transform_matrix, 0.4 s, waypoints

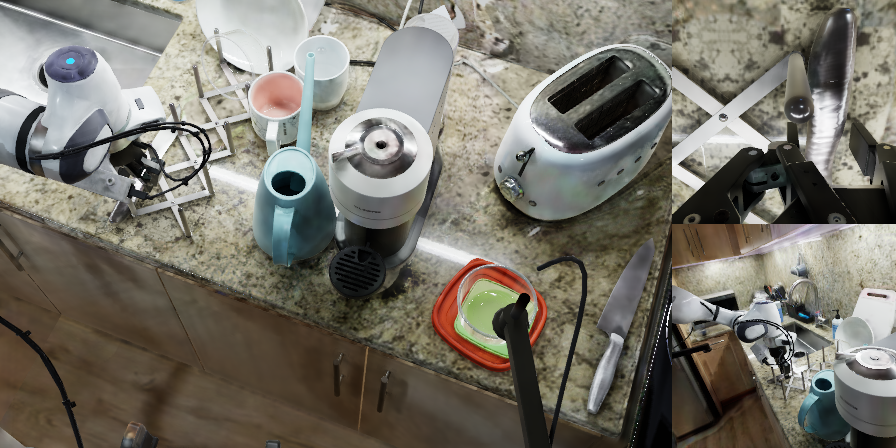R 651 168 19, 4 -3 -100, 29 96 -1, 43. Camera -27 -217 1256, 45 3 -89, 7 -100 0
matrix: -0.955 0.295 0.043 0.651 0.294 0.955 -0.027 0.168 -0.049 -0.013 -0.999 0.019; gripper: 0.043

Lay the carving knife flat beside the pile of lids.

matrix: -0.954 0.298 0.042 0.650 0.297 0.955 -0.026 0.167 -0.048 -0.012 -0.999 0.020; gripper: 0.038
